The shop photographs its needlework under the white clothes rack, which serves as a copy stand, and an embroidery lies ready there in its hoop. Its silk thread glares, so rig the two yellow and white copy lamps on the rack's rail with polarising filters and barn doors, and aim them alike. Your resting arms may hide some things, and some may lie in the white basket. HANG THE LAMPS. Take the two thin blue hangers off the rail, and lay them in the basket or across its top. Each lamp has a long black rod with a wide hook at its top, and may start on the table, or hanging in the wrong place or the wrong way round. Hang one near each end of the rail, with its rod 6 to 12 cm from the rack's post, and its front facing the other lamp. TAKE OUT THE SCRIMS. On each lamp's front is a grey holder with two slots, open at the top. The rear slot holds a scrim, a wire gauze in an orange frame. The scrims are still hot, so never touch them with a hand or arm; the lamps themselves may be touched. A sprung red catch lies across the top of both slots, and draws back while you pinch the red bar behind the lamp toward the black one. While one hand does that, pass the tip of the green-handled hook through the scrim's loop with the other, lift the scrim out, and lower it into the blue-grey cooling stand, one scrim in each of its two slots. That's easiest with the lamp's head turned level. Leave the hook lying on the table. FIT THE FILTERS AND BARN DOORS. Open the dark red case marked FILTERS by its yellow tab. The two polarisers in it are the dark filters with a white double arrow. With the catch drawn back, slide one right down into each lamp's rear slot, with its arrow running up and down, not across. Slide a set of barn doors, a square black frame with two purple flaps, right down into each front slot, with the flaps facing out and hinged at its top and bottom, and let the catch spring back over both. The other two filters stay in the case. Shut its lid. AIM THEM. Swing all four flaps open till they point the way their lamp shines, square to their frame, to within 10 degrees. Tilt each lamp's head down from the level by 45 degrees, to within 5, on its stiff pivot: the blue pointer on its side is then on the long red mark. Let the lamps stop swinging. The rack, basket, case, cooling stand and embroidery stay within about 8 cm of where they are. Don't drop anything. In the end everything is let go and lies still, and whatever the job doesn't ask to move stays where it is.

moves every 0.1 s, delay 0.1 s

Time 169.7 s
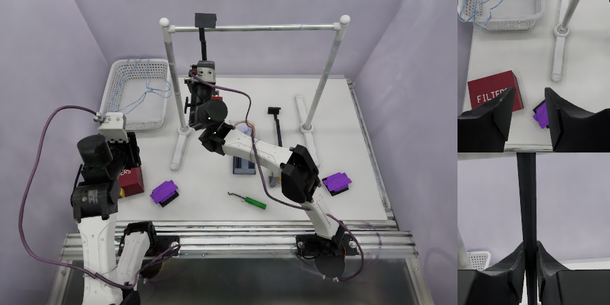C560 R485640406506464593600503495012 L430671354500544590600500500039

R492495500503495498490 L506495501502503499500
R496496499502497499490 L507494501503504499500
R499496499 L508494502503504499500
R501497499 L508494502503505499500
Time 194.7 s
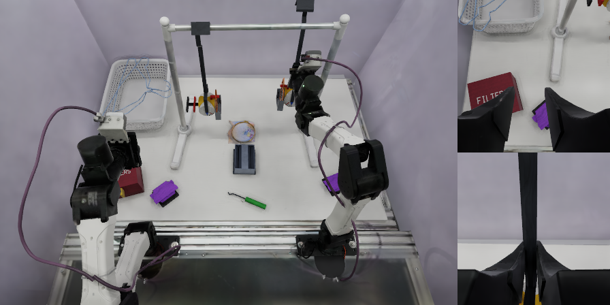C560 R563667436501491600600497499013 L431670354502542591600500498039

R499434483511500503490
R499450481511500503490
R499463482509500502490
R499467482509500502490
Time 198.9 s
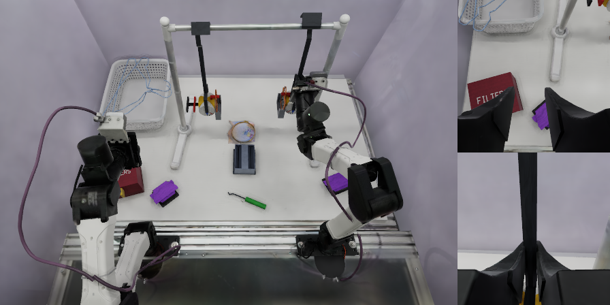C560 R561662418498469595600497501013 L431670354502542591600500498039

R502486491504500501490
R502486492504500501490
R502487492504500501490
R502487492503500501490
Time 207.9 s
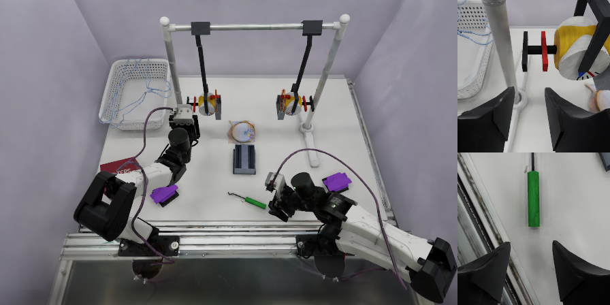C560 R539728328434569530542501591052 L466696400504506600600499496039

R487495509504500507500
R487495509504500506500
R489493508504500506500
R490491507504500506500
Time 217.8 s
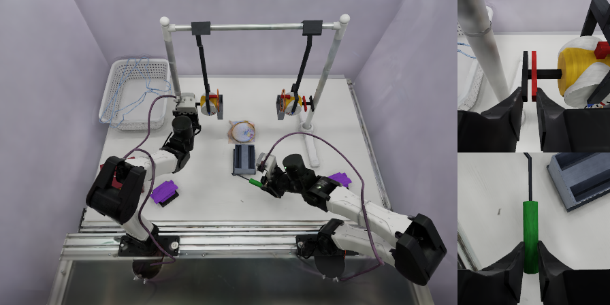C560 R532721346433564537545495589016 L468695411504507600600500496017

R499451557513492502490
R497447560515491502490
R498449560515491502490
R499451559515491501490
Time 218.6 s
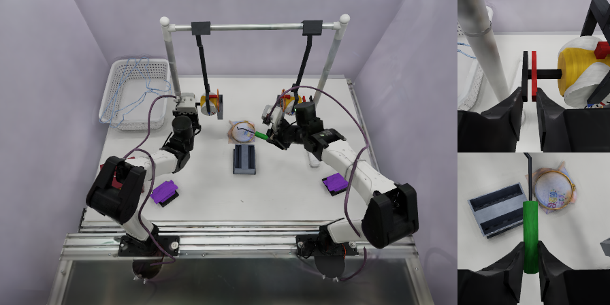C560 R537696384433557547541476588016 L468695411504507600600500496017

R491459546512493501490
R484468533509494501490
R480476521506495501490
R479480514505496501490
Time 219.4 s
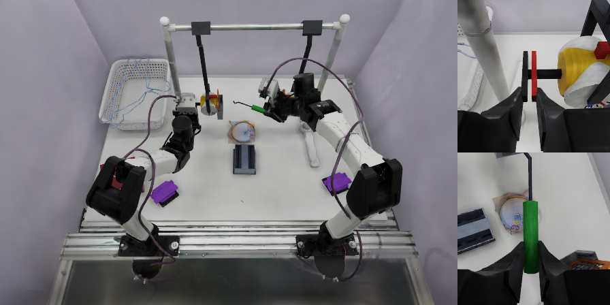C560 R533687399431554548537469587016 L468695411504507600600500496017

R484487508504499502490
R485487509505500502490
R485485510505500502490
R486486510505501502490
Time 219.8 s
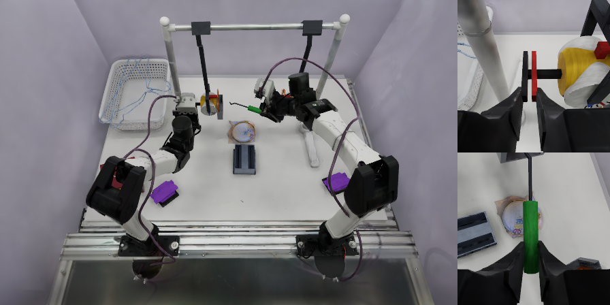C560 R530688400431555547535469588016 L468695411504507600600500496017

R488485510505501503490
R492485509505501503490
R493483508505501503490
R494483509505501503490
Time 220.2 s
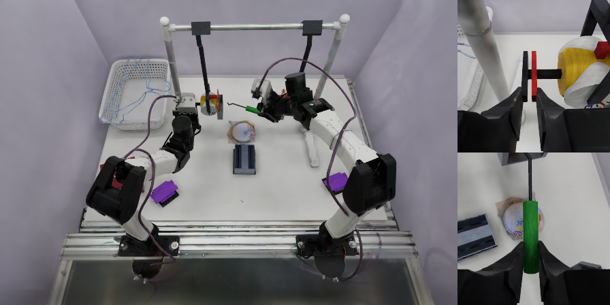C560 R529688400431555547535469588016 L468695411504507600600500496017

R494483508505501503490
R493484508505501503490
R494486507504501503490
R495490505504500502490
R497494504
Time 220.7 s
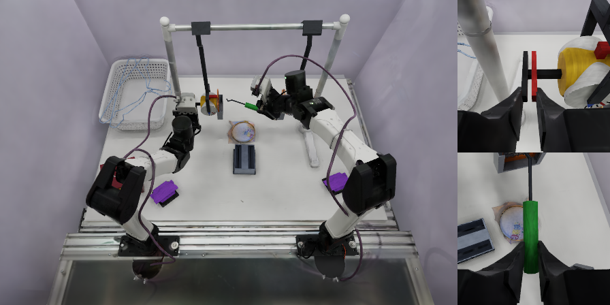C560 R528685402430552549537467587017 L468695411504507600600500496017

R499498502
hold
hold
hold
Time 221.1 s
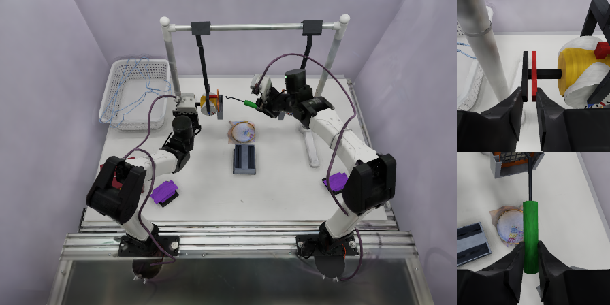C560 R527684403430551550537465586017 L468695411504507600600500496017

hold
R491501503
R482501506
R482501506
R489500503
R499499501
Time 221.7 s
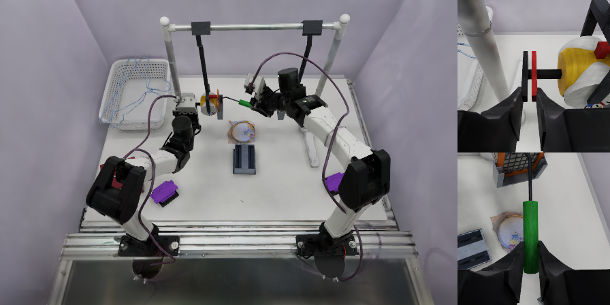C560 R522685404429551549535466587017 L468695411504507600600500496017

R503496502
R503496501
R503496501
R502497501
R497496503
R492495504
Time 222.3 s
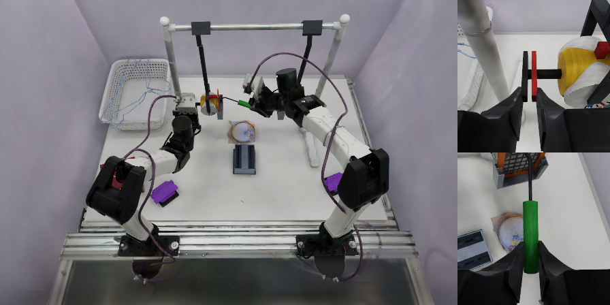C560 R522685404430551549536466587017 L468695411504507600600500496017

R488496505
R485502504
R486507502497499499490
R490508500497500499490
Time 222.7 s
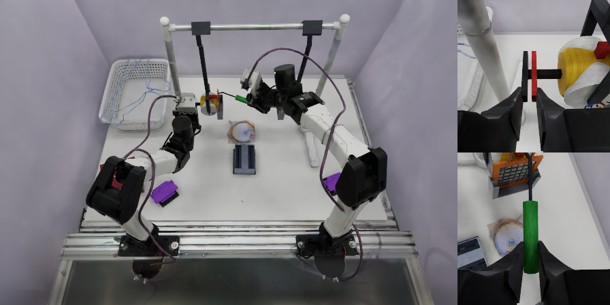C560 R518682406429549551537464586017 L468695411504507600600500496017

R492507500497500499490
R492506499497500499490
R490505500497499499490
R490507499497499498490
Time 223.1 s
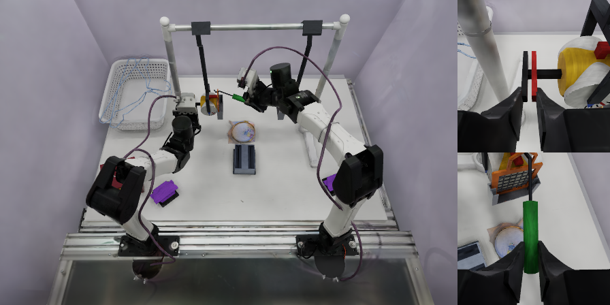C560 R516681408429549551537464586017 L468695411504507600600500496017

R493509498497499498490
R496510496497500498490
R498509496497500498490
R499508496497500498490
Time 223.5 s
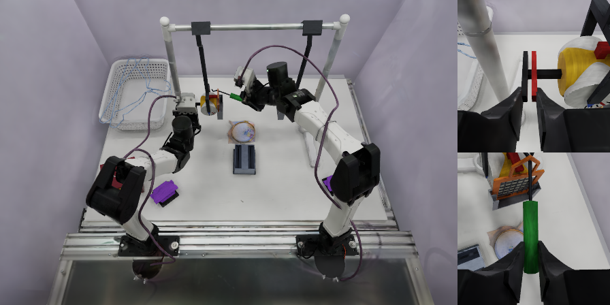C560 R515681408430549551537464586017 L468695411503507600600500497017

R499508496497499498490
R499508496497499498490
R499508496497499499490
R499507497
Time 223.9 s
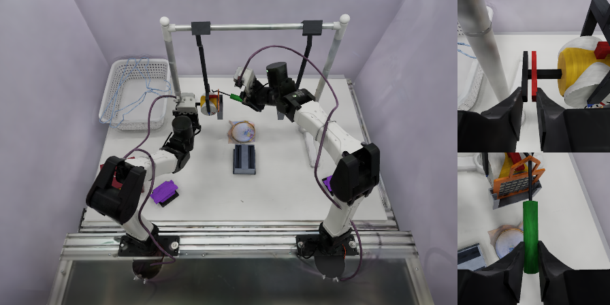C560 R515682408430551550537465586017 L468695411503507600600500497017

R499504498
R500503499
R500503499
R499501499
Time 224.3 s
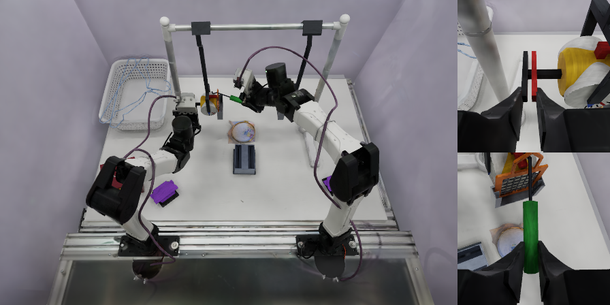C560 R515683407430552550537466587017 L468695411503507600600500497017

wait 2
R502498501
R505495503501499500490
R505490503
R505484503
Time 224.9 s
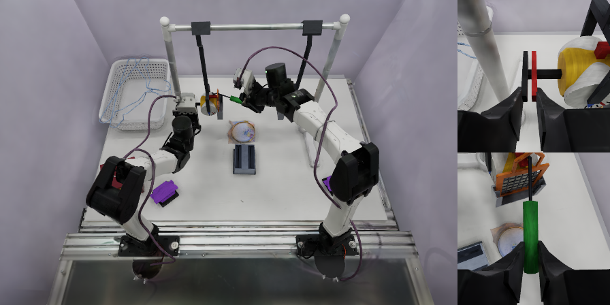C560 R515683407430552549536467587017 L468695411503507600600500497017

R504476503
R504471502
R505468501
R505467500
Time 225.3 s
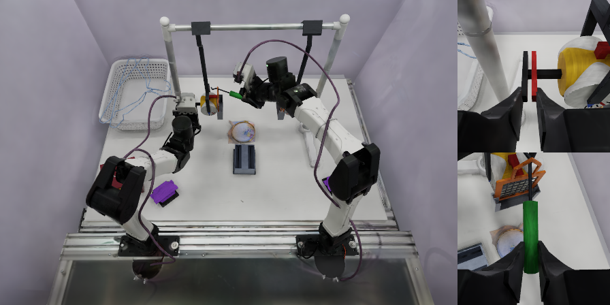C560 R514675408429550550536465586017 L468695411503507600600500497017

R507466499
R509467498
R514470497
R518473496
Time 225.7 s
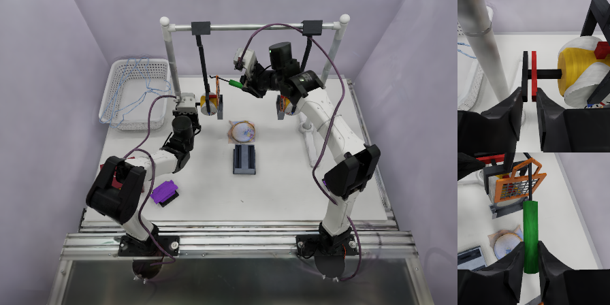C560 R514662408429549551537464586017 L468695411503507600600500497017

R520480497498499498490
R520485497498499497490
R514493495497499497490
R508497493497499498490
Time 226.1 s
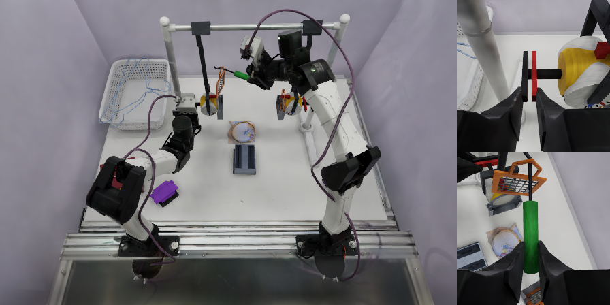C560 R519655408430549551538465586017 L468695411503507600600500497017

R505501494497499498490
R504501496
R503498498
R503498499
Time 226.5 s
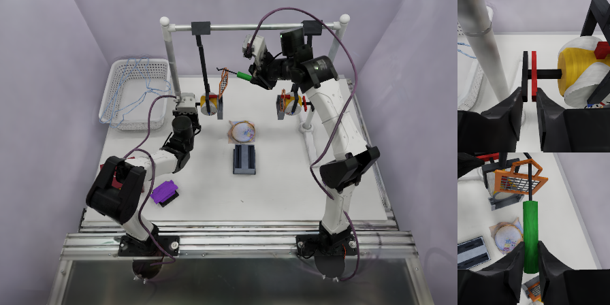C560 R520656407430552550537467587017 L468695411503507600600500497017

R503498500
R502497500
R502497501
R502497501
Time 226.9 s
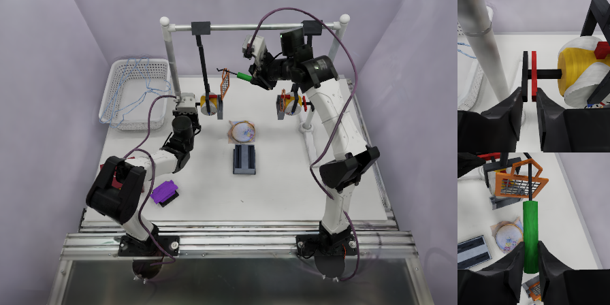C560 R520656406430552549537467587017 L468695411503507600600500497017

R502497501
hold
hold
hold
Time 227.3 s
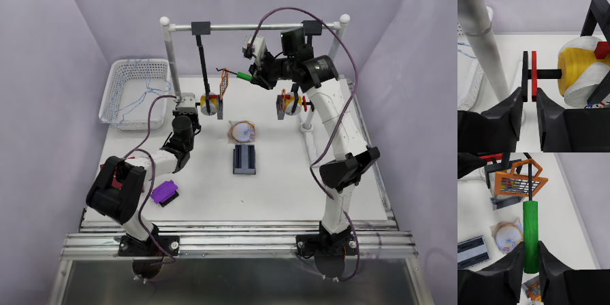C560 R520655406430552549536467587017 L468695411503507600600500497017

hold
hold
hold
hold
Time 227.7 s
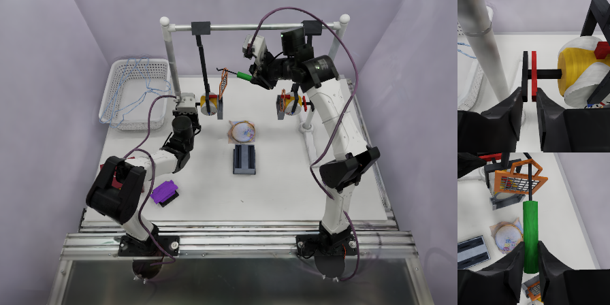C560 R520655406430552549536467587017 L468695411503507600600500497017

hold
hold
hold
hold
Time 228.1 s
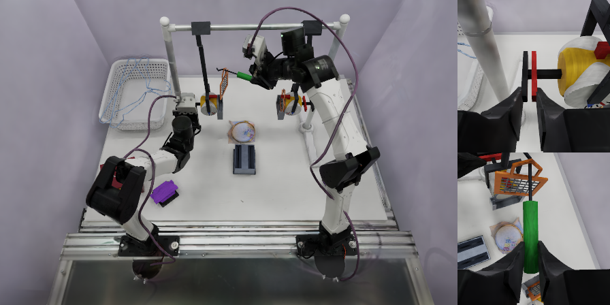C560 R520655406430552549536467587017 L468695411503507600600500497017

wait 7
R503500496 L500500500500500500526
R507500492500499499490 L500500500500500500526
R513504486499497498490 L500500500500500500524
R519505480499495497490
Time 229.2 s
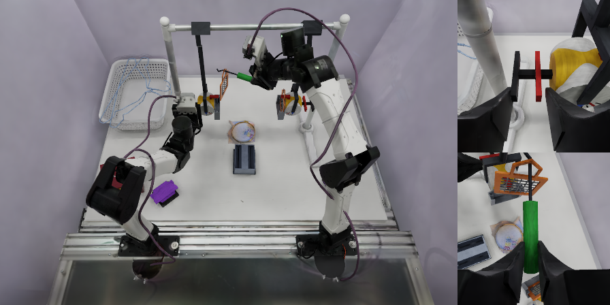C560 R521658406430554548535468588017 L468695411503506600600499497042

R525505470499491498490 L501505489498500500500
R528506462500488498490 L502507479497499499500
R521503466501488499490 L502507479
R519508466500487500490 L500504476
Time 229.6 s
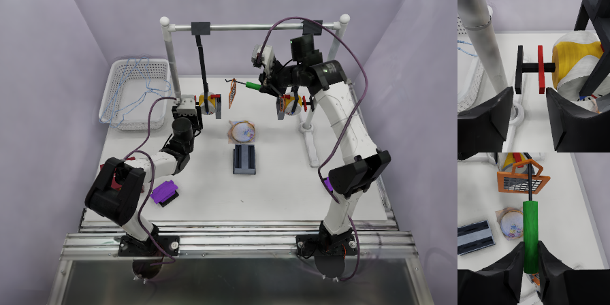C560 R530661400430557542530470591017 L469696407505507600600499495042

R518514468499486500490 L496504476
R517522468497487500490 L494508476497498500500
R518524466496487501490 L494509472497498500500
R519524464495487502490 L495509469497498500500
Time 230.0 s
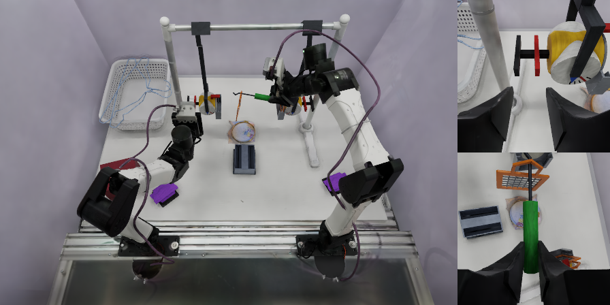C560 R536667394426559534521472594017 L469694401505505600600498495042

R516522465494487503490 L496511469496498501500
R515525464491488503490 L494508476497498501500
R513529464489488503490 L493506483497497502500
R512529465488490503490 L493508488497497502500
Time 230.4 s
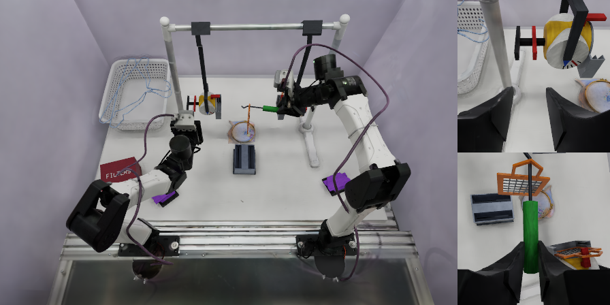C560 R543675388424560525514478597017 L469693393506503600600497494042

R510533466486491503490 L494511492496497503500
R508534469485492504490 L495512494496498503500
R505534470485493504490 L496513496495498503500
R503533475487494504490 L496513497495499503500
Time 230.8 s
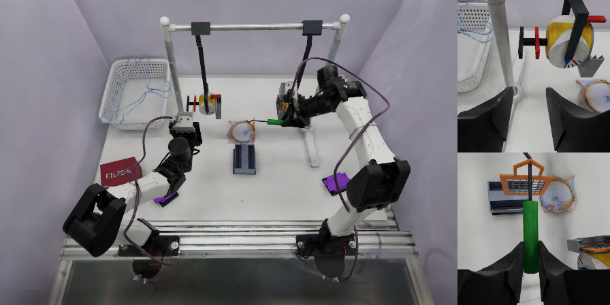C560 R547684382422561514509488599017 L468693392504503600600497496042

R500531479489495504490 L496512497496499503500
R499529482490496504490 L496511497496499503500
R498525485492496504490 L497510497497499502500
R498521489494497503490 L497507498497499502500
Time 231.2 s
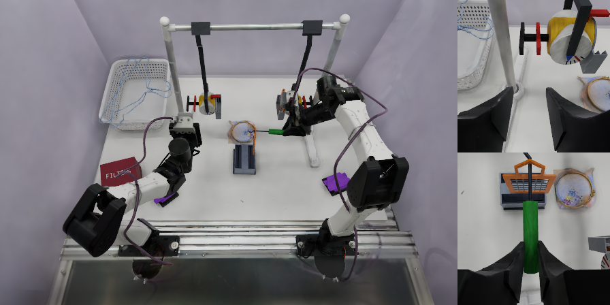C560 R548692379421561508507495600017 L468695391504505600600499496042

R497518491495498503490 L498504499
R496517491495498503490
R496517491495498503490
R496516490495498503490
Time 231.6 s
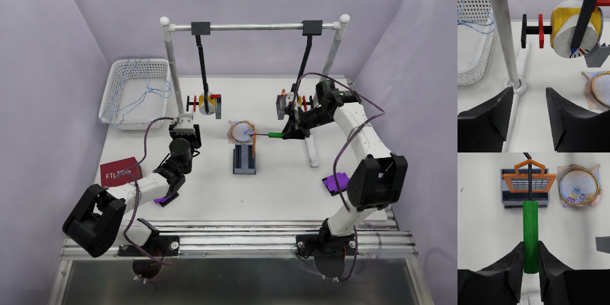C560 R548695379421561508506495600017 L467696391503507600600500497042

R497514490495498503490 L500498501
R496513490495498503490 L501498501
R496511490495498503490 L501498500
R496510490495499503490 L501498500
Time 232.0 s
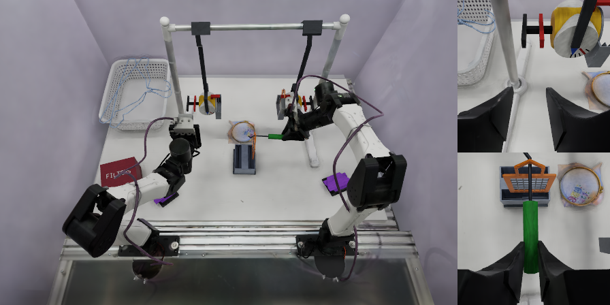C560 R548697379421561508506495600017 L467696391503507600600500497042

R496509490494499503490
R497508490494499503490 L501498501
R497507489494499503490
R497507489494499503490
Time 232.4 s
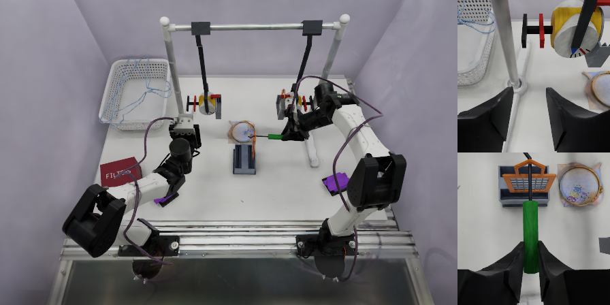C560 R548698379421561508506495600017 L467696391503507600600500497042

R497507490494499503490 L501498500
R498505492496499502490
R498502495497499502490
R500501496 L500498501
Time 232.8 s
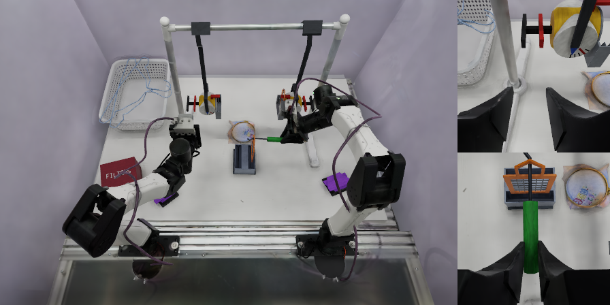C560 R547699377419559505505499600017 L467696391503507600600500497042

R500500498
hold
hold
hold
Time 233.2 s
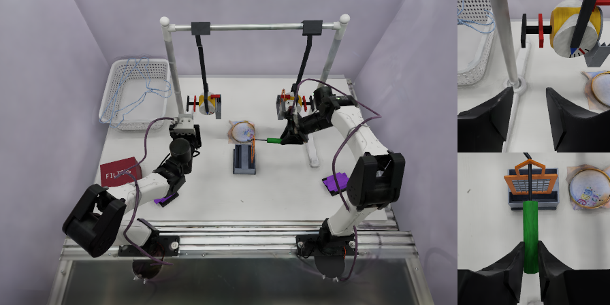C560 R547699376419558503505500600017 L467696391503507600600500497042

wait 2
R500501501500501499490
R500503500499501499490
R500504501
R500506501
R500507501
R500508501
R500511502
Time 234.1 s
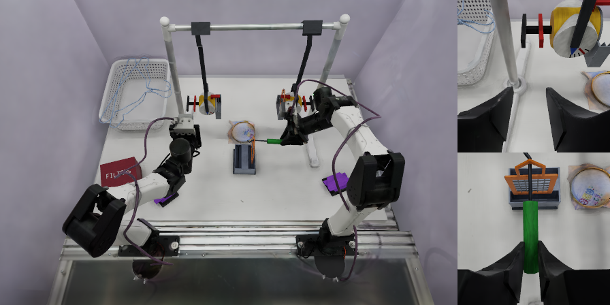C560 R548700376419559503504501600017 L467696391503507600600500497042

R500514503
R500522503
R500526504
R500523504
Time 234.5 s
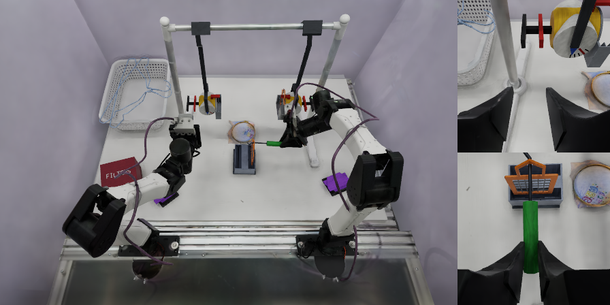C560 R548705375419559502504502600017 L467696391503507600600500497042

R500520506
R500516507
R500516506
R500513505
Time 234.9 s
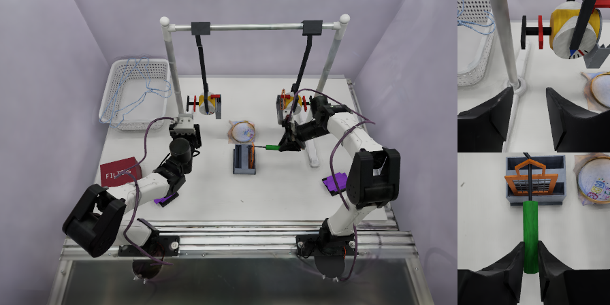C560 R548711376419559502504502600017 L468696391503507600600500497042

R500512504
R500510504
R500511504502501500490
R500512504
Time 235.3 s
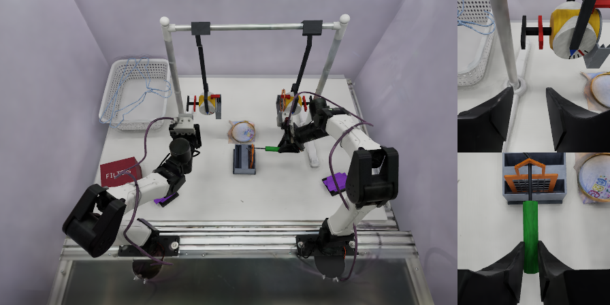C560 R548713376419559503504501600017 L468696391503507600600500497042

R500513504
R500509504
R500506504
R500503503
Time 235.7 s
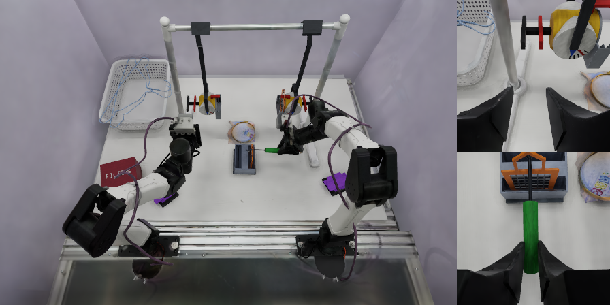C560 R548716376419558503504501600017 L468696391503507600600500497042

R500502502
R500503502
R500502502
R500502501
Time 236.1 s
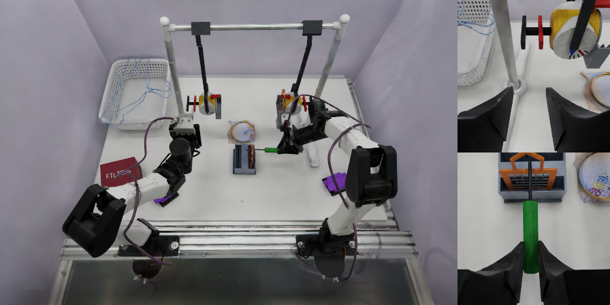C560 R547716377419558504505500600017 L468696391503507600600500497042

hold
hold
hold
hold
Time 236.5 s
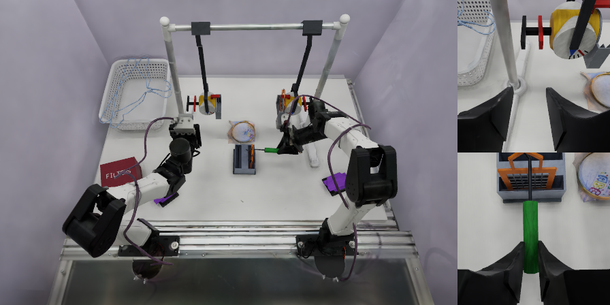C560 R547717377419558504505500600017 L468696391503507600600500497042

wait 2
R510502500
R520505499500500499490
R528502501501500499490
R531500502502500499490
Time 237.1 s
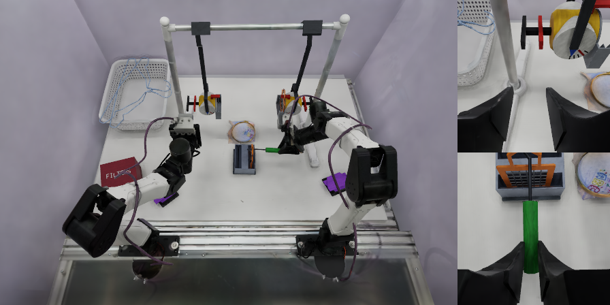C560 R551717377419559506507500600017 L468696391503507600600500497042

R521497501
R516495501503497500490
R513493501503496500490
R514493502503497500490
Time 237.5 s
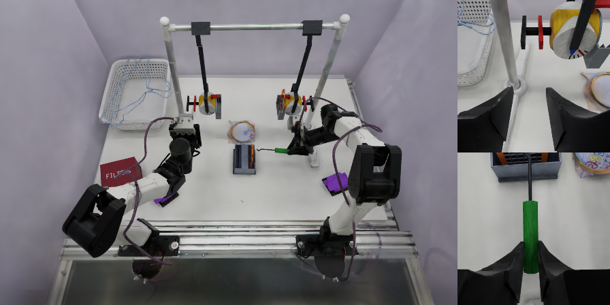C560 R558718377420559507508499600017 L468696391503507600600500497042

R514494501502497500490
R510494501502498500490
R507495500501497500490
R507496499501497500490
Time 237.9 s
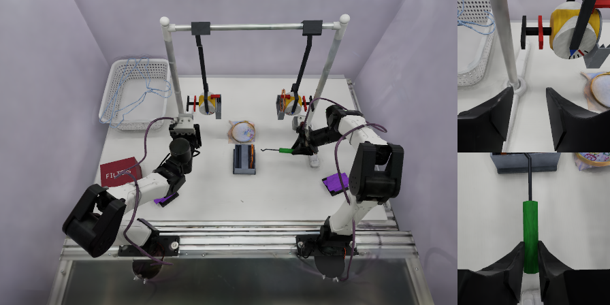C560 R562718377420559507508499600017 L468696391503507600600500497042

R507497499500497500490
R508498499
R508497500
R506495501
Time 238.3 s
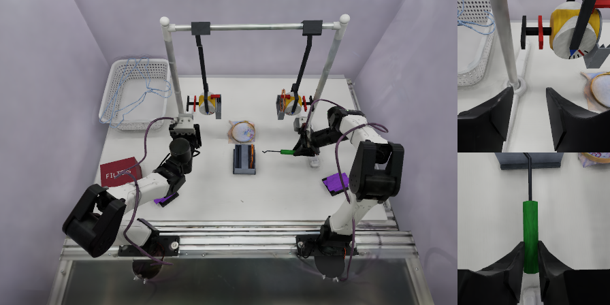C560 R564719376420559505506500600017 L468696391503507600600500497042

R503494501
R501494502
R501495502
R501494502
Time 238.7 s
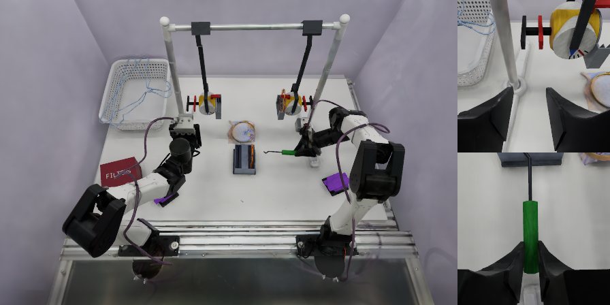C560 R564719376420559505506500600017 L468696391503507600600500497042

R502495502
R501497500
R501500499
hold
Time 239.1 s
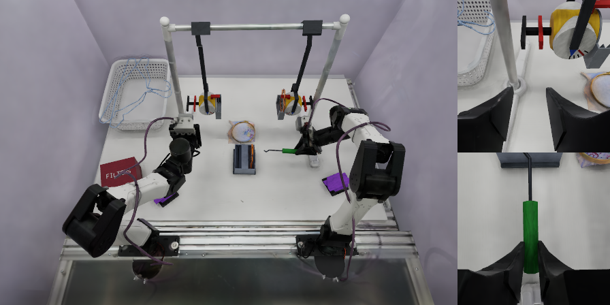C560 R564718376420559505505499600017 L468696391503507600600500497042

hold
hold
hold
R503489500
R506477500502500500490
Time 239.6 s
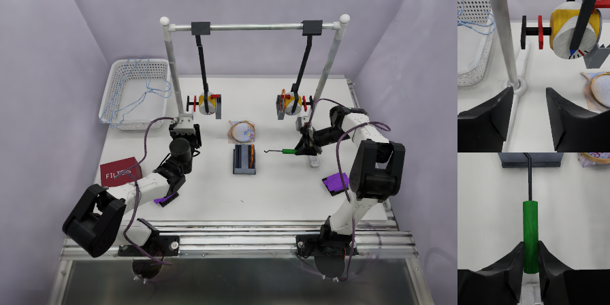C560 R564718376419559504505499600017 L468696391503507600600500497042

R507473500500506499490
R506475498499512499490
R498483493497517498490
R492487493498521498490
